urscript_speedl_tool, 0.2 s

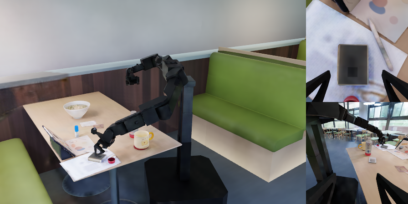R -159 651 2247, 27 2 -96, -96 0 -27, 70. L -307 821 1425, -49 85 17, 31 0 95, 90. Base. Camera 879, 0 34 94, 100 0 0

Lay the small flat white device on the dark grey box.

speedl(in_tool([0.000, 0.000, 0.000, 0.00, 0.00, 0.00]), a=5) # right
rq_move(71) # right
speedl(in_tool([0.049, 0.111, -0.057, 0.05, 0.02, -0.30]), a=5) # left
rq_move(21) # left
set_base([0.000, 0.000, 0.00])
